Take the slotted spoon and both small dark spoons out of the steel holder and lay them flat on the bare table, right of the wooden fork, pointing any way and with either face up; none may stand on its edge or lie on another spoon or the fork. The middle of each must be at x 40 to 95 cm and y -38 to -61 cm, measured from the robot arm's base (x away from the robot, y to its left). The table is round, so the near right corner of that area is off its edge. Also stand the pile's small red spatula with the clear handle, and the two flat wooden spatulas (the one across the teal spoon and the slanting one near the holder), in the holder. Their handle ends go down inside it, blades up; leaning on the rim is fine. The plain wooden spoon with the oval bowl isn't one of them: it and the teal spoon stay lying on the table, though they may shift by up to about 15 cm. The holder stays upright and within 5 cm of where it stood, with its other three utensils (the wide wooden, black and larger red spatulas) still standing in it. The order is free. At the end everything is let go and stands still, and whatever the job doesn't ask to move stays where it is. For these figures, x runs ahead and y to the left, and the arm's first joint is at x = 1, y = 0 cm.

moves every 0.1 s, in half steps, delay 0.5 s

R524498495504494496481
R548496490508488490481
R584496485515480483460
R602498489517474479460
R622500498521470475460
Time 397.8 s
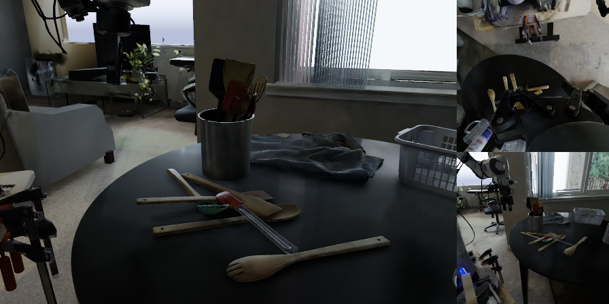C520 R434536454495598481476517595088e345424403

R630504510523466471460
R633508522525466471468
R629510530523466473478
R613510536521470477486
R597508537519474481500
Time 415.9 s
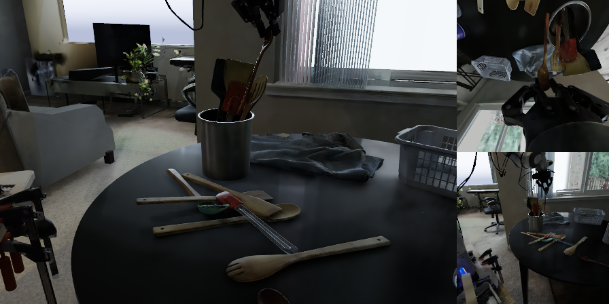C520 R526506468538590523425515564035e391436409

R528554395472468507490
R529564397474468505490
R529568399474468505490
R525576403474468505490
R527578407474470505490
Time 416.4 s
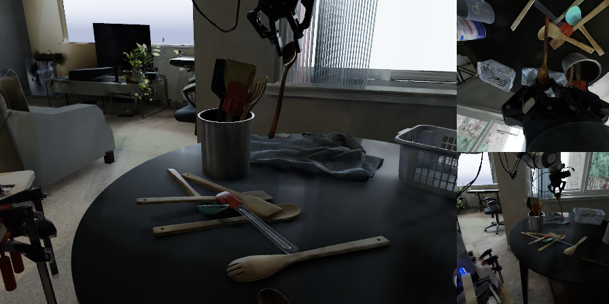C520 R533515437527596510409523535034e398440403

R527578407474470505490
R527578405474470505490
R527578405474470505490
R527580407474470505490
R529580407474470505490
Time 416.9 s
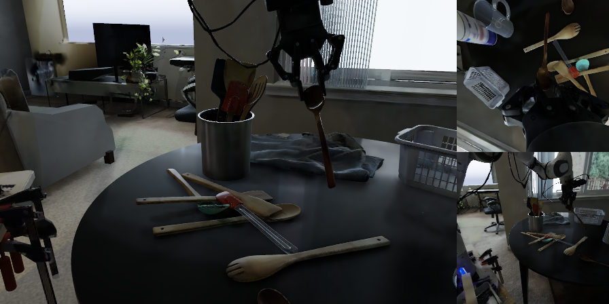C520 R539534410522597493402522500034e408448398

R529578407474468505490
R529578407476470505490
R527582409476470505490
R522586431482478503490
R516588453488486500490
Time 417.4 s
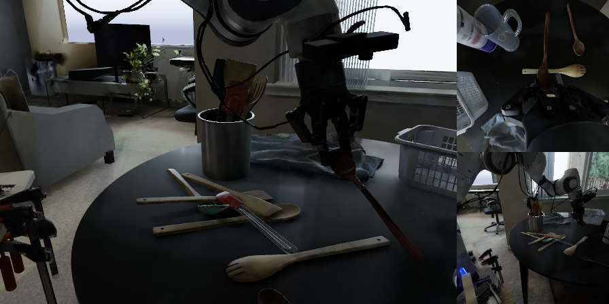C520 R546556384521594475406513468034e417460394

R509568480492492500490
R508552492
R504534500
R502528498
R502514496
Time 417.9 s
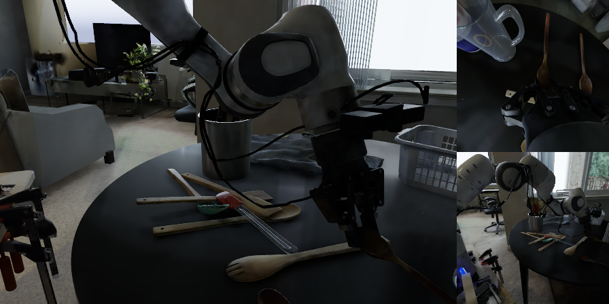C520 R551579362525589463417500444034e425475389

hold
R502496500500500500514
R498498500500500500512
R498500500500500502512
R498500500500500500507
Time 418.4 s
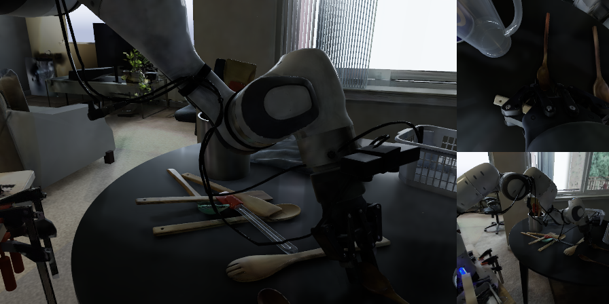C520 R552591360526588461418499442034e428484388

hold
hold
hold
hold
hold
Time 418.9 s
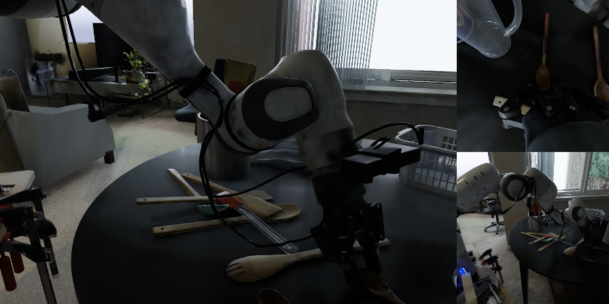C520 R552591360526588461418499442046e428484388

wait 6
R500478502
R500456502
R489428520506506502500
R477420539512512502500
R460422569520522501500
R449432588524530501500
R443438600526530501494
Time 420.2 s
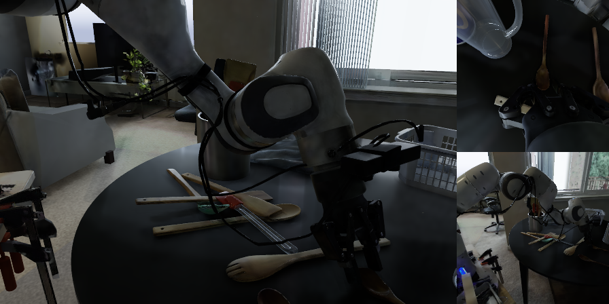C520 R553588360527588461418499442046e427482389

R447436596526530499494
R445436594528532499492
R445438594528532501500
R445442598528530501495
R445444600526530499500
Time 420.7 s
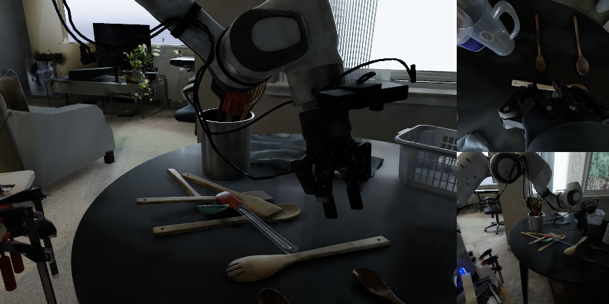C520 R545569376521593470409507459046e420465391

R445450602528532499495
R443452604528532499500
R445458604528532499495
R444462606528532499500
R442468610528532497500
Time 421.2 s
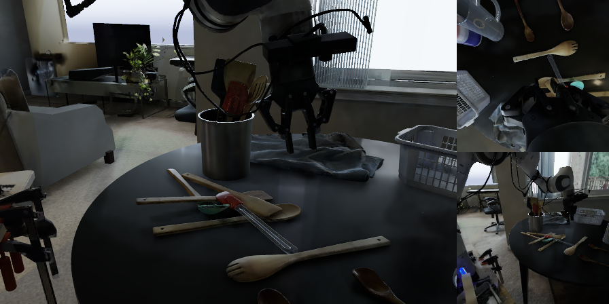C520 R532552402516598489402515491035e408449396

R442472610528532497500
R442480610528532497500
R444484610528532499500
R451490594524526499500
R457494584520522497500
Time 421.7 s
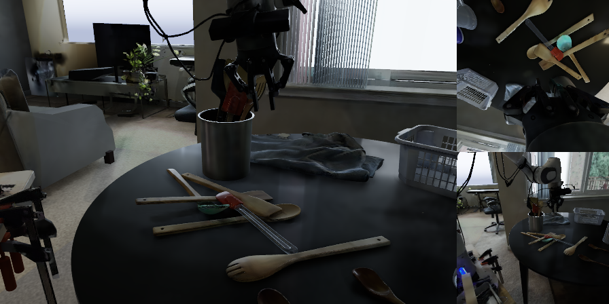C520 R517540430517598509404514526029e395438400

R472498559514516498500
R478500545510510500500
R493498518506504500500
R500498506
hold
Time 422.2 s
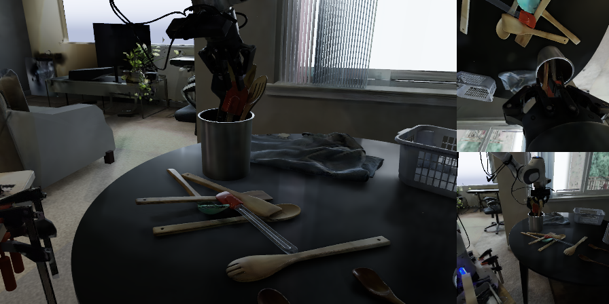C520 R503535457523594526416505555029e383432404

hold
hold
hold
hold
hold
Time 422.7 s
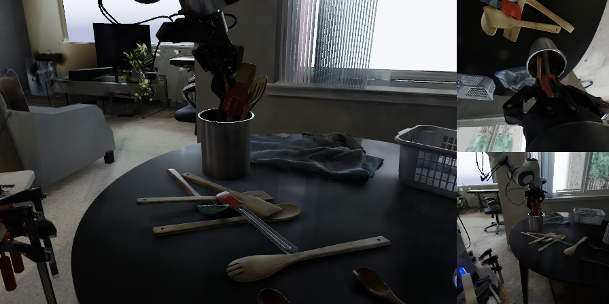C520 R500535464526592530420503560029e380430406

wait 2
R506520506
R510538512
R523566521
R527580525
R529580525
R527574523
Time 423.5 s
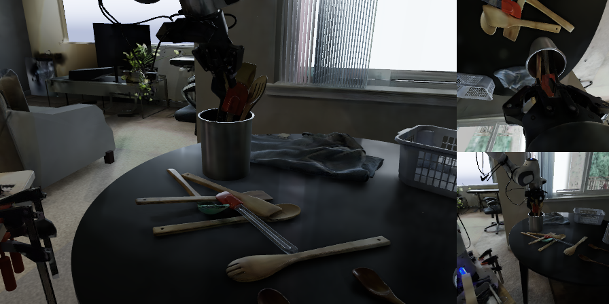C520 R500535464526592531420503560029e382431406

R521550517
R514538514
R510526508
R508524508
R504514506
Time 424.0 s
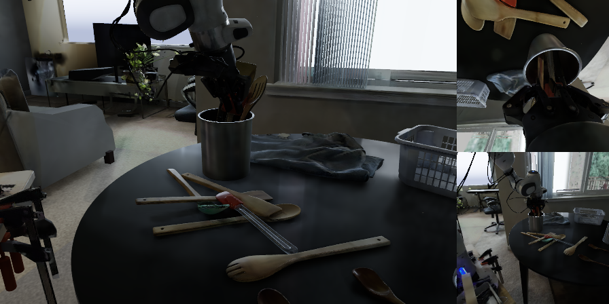C520 R505553470526592531420502560029e394438407

hold
R500496498498502500471
R500498498498502500471
R498500498498500500473
R500500500500500500478
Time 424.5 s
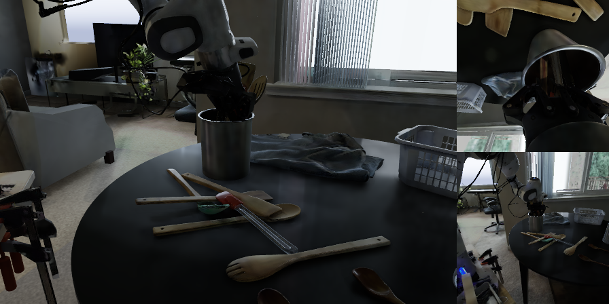C520 R508562473526592531420502560029e402444409

R500500498500500500478
R500500498500500500478
hold
hold
hold
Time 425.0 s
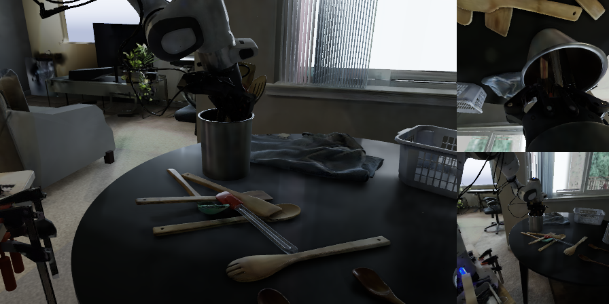C520 R508562473526592530420503560022e401444410

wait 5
R502480502
R504460502
R508428504
R512414508
R515396516
R517386519502498504490
R515390522
R517400517
R513428516
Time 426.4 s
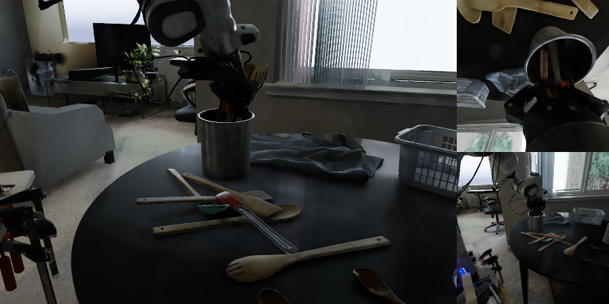C520 R509552473526592530420503560022e398441409

R508446512500498500490
R504474506
R504492504
R502502504
R502502504
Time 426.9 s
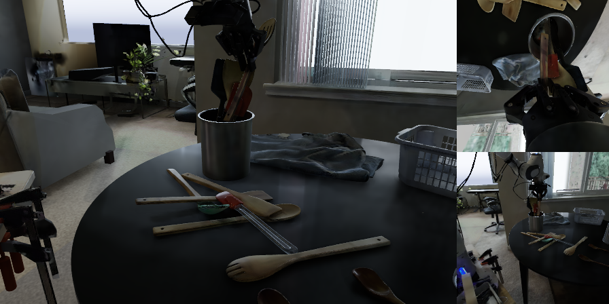C520 R513525477525592532419501559022e391436408

R502500504
R502500504
hold
hold
hold
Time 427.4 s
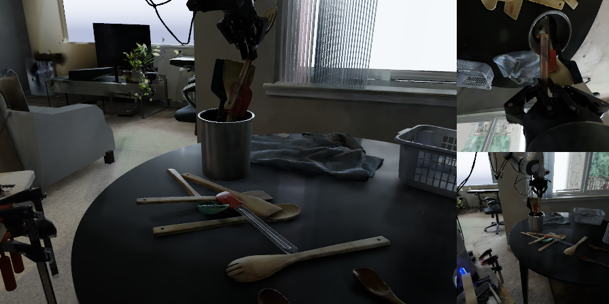C520 R513520478524592532419501558022e391436409

hold
R507500478496496502490
R512502454492492502490
R519506419486486502490
R521508405484480501490
R524514389482478501490
R528518379480476503490
R528526375478474503490
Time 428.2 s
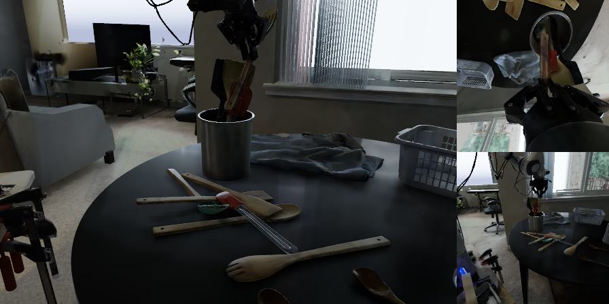C520 R514520475524592530418502557022e391436408

R530528381478474503490
R528534381478476503490
R528538383478476503490
R528542385478476501490
R526546385478476501490
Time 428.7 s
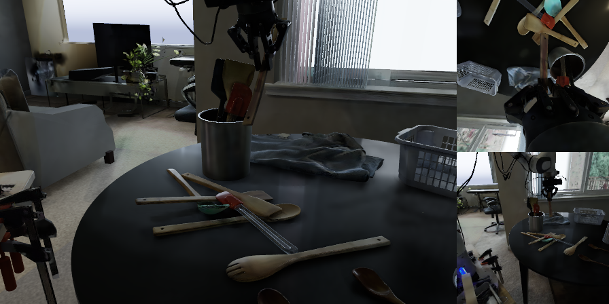C520 R521524447518597518408510539022e395438403

R526550385480474503490
R528554387480474503490
R530554387480476501490
R528554389478476501490
R528552389478476501490
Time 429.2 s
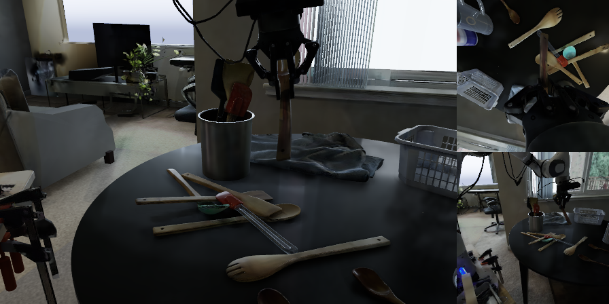C520 R528534415514599501402514514022e402443397

R530554387480476501490
R530554387480476501490
R528554385478476501490
R528554389478476501490
R528554389480476501490
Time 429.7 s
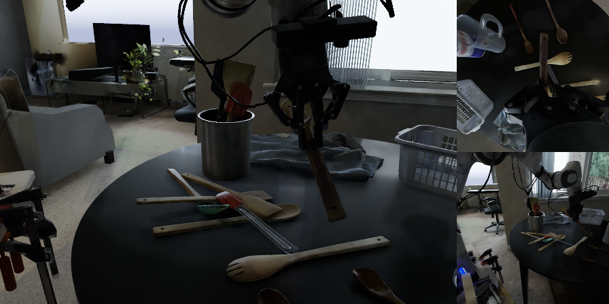C520 R535549384514598485401512488022e410451391

R530554387480476501490
R530556385478476501490
R525568415482482501490
R520578439488486500490
R511568470494492500490
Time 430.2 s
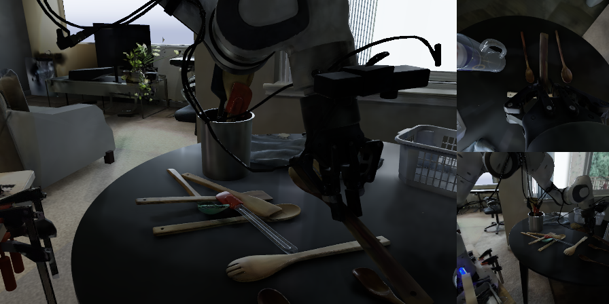C520 R542564354518594470407506464022e418463384

R505554484
R502534496
R502528498
R502514498
R500502498
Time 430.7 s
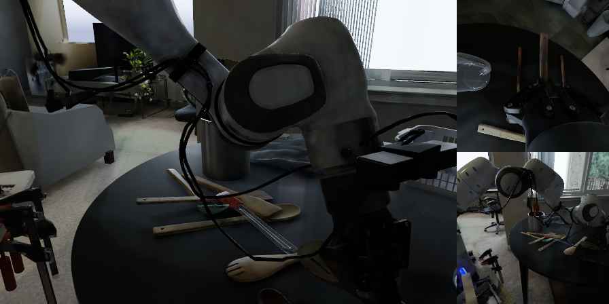C520 R547582332523589460414499449022e424479377

R500496498500500500514
R498498498500500500512
R498498498500500502512
R498498498500500502506
hold
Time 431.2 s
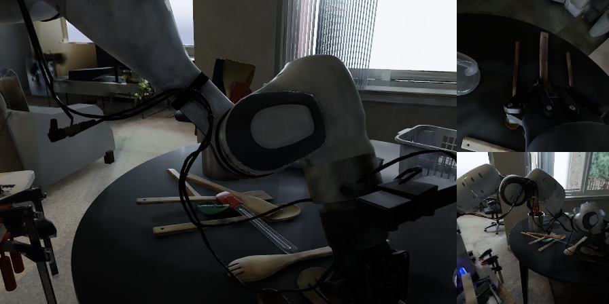C520 R548591331524588459415499448022e426486376

hold
hold
hold
hold
hold
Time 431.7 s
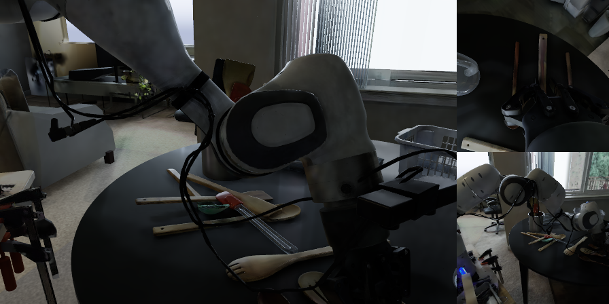C520 R548590331523588459415499448034e426486377

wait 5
R500478500
R500456502
R487436524502520500500
R474434545504538500500
R464450571504552500500
R461468577504562500500
R459482577504566500500
R463480579504566500500
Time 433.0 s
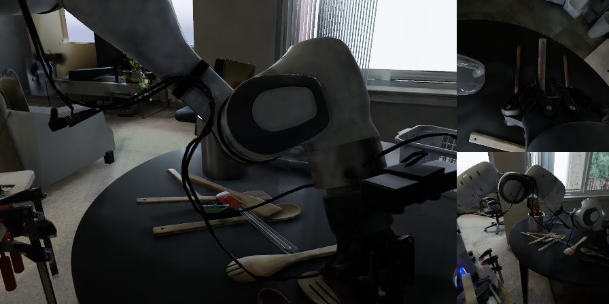C520 R548584331522589459413499451034e426483378

R463476577504564500500
R461478575504564500500
R463484575504566500500
R463486577504566500500
R467488577502564500500
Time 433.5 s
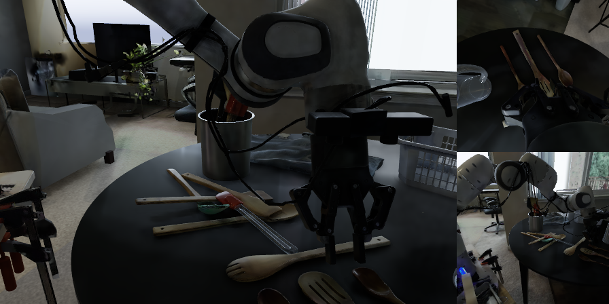C520 R538574351500591458400501502034e425474389

R465490577500564500500
R465494577500566502500
R465496577502566502500
R467498575502564502500
R465498577500566502500
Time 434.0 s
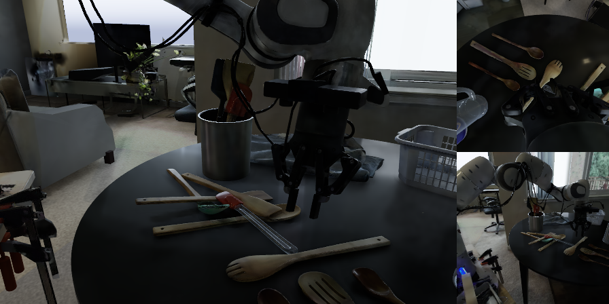C520 R527569372477593470420500559034e426476396

R461500581500566504500
R461502581500564504500
R461506579500566504500
R463510581500566504500
R461512581500564506500
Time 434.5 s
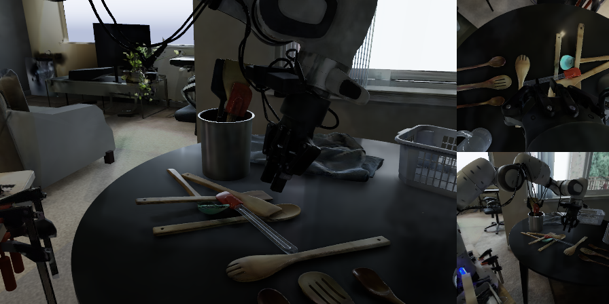C520 R518567393463592491469497595034e426476400

R463514579498564506500
R468512569498558504500
R472510559500548502500
R479506539500534502500
R485506527498526500500
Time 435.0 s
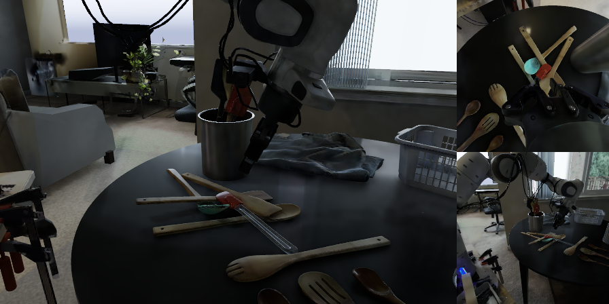C520 R508568416460590516530497595034e421467402

R496506510498514500500
R498504502
R502502496
R502502496
R502502498
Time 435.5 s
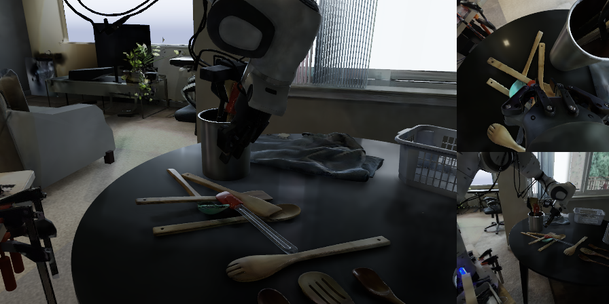C520 R500569431466588532568499574034e415457404

R502502498
R502502498
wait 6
R502522498
R504544496
R498570500
R494576506
R488558514
R487540516
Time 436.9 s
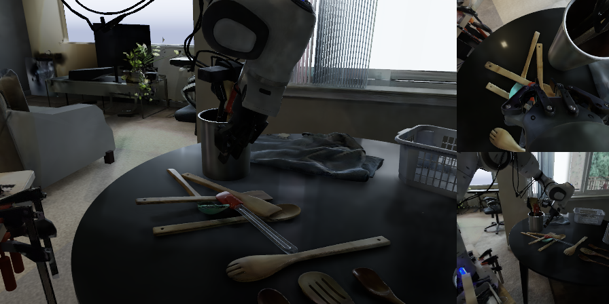C520 R500570432468589533571499571034e414456405

R488524514
R490522510
R496514504
R498504502
R500496502502500500466
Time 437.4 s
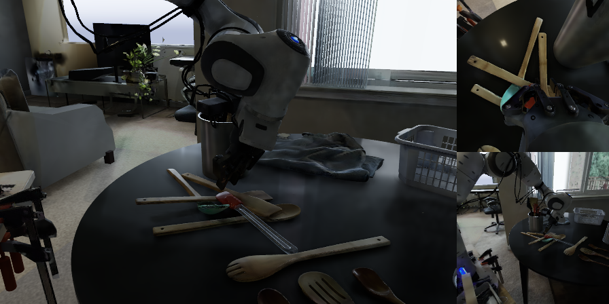C520 R498587433467589533570500571034e418462406

R498496502502500500466
R498498500500500500469
R498498500500500500478
R498498500500500500478
R498498500500500500478
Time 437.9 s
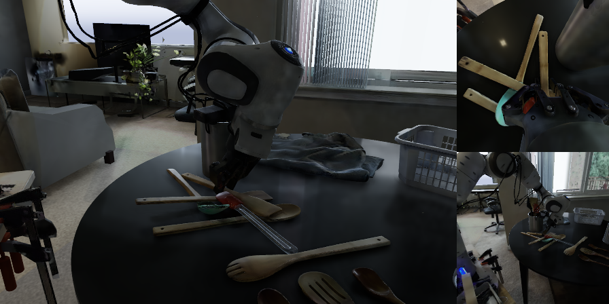C520 R497590435468589533570500571033e419463407

hold
hold
hold
hold
hold
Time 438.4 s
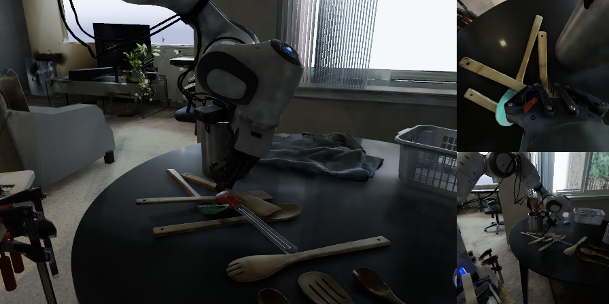C520 R497590435468589533570499571022e419463406

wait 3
R500482500
R502462500500498498490
R500434506502486488490
R498422510501474478490
R497420516501462466490
R497422520501454460490
R497424520503452458490
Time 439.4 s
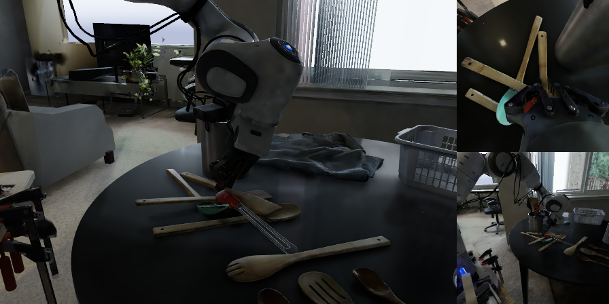C520 R497588435468589533570499571022e417461406

R499422516503452458490
R501422516503452456490
R499422518503452456490
R497422520503452458490
R499422518505452458490
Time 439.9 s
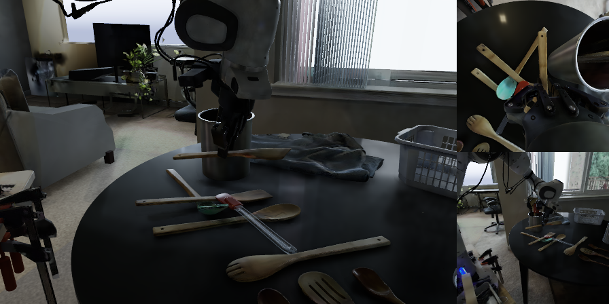C520 R498567439484595526541482589022e404446407

R501422518505452458490
R501422518505452458490
R501420524505452458490
R503418528505452458490
R512422548505452458490
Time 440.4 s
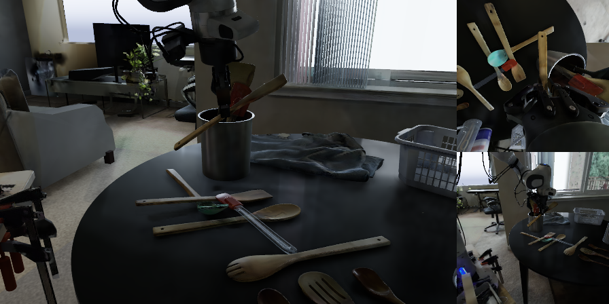C520 R499545444512596527487474596022e385432405

R518424567505454460490
R529448585505468472490
R535472589503482484490
R534496573500492494490
R530502555
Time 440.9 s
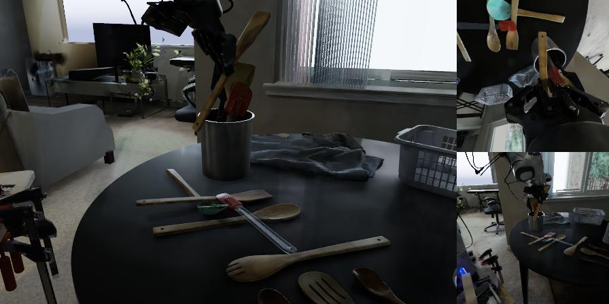C520 R499523451533585540437488577022e371427404

R515500522
R506498508
hold
hold
hold
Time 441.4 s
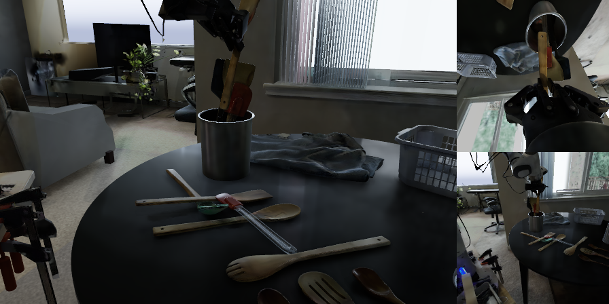C520 R506513471539578549421500562022e373428407

hold
R502520498
R502540498
R502572494
R502586494
R502604492
R502610492
R502598494
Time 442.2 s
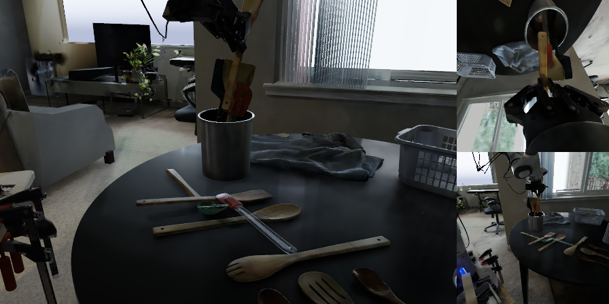C520 R507516472538578549421500562022e376429408

R502580498
R504552502
R504544504
R504534504
R502530502
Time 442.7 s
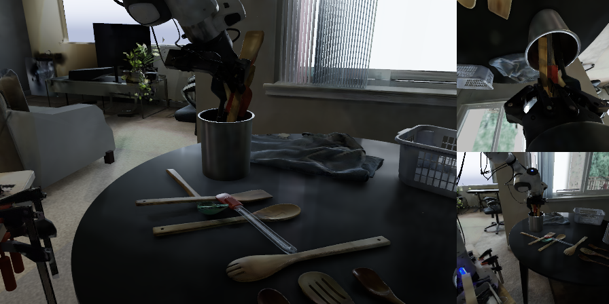C520 R506541470538579549421500562022e387434409

R502514500
hold
R502496504
hold
hold
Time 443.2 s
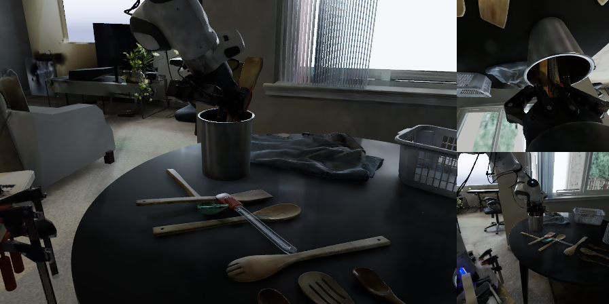C520 R507555470538578549421500562022e395439410

hold
hold
R500500500502502500514
R500500500502502500509
R500500500500500500509
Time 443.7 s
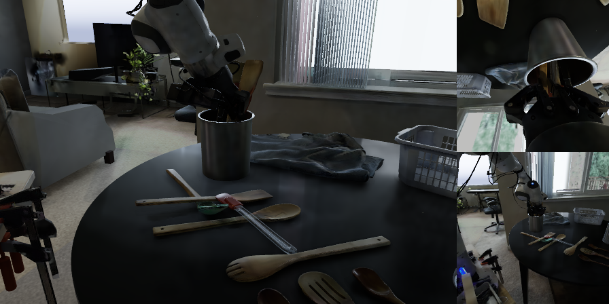C520 R507556470539578549421500562022e397440410

hold
hold
hold
hold
hold
hold
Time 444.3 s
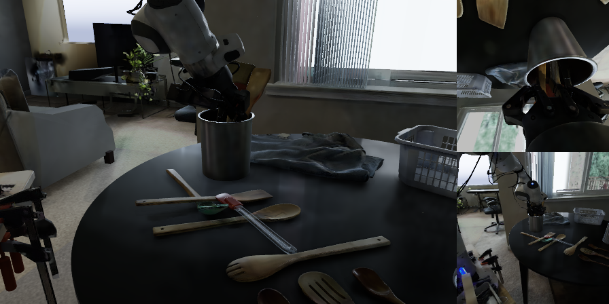C520 R507556470539578549422500562031e396440409

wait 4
R492482488
R483464479
R461444457494492500500
R444440446486486500500
R426458434470474503500
R418474435458464503500
R432496434454462506500
R450500436454462504500
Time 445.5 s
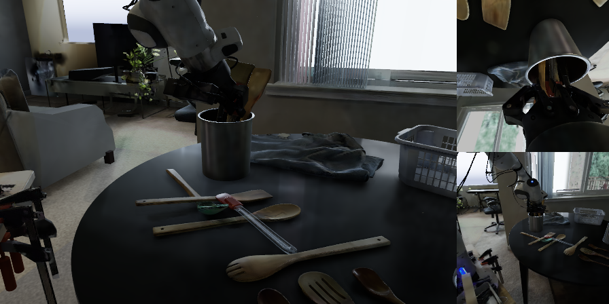C520 R505551467539578549421500562030e392437409

R480518435454460504500
R496528432454462502500
R522542431456462501500
R538550433456460501500
R552558434454460504500
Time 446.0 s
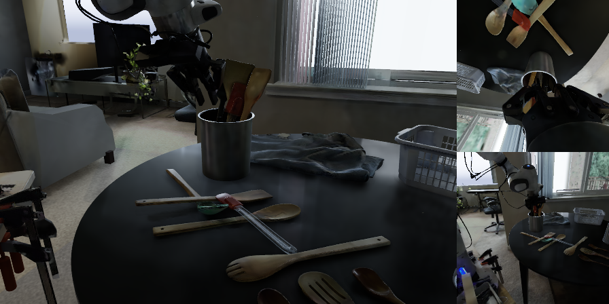C520 R488543451526591532407514533030e373428406

R554558434454460502500
R554554436456462501500
R550554436456462499500
R546548442460466499500
R540542455468472499500
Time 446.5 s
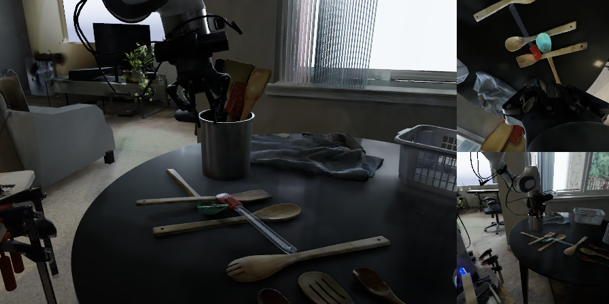C520 R490553433517598500402517489030e380430405

R529526467476480501500
R521518475482484501500
R510510490492492500500
R504504498
hold
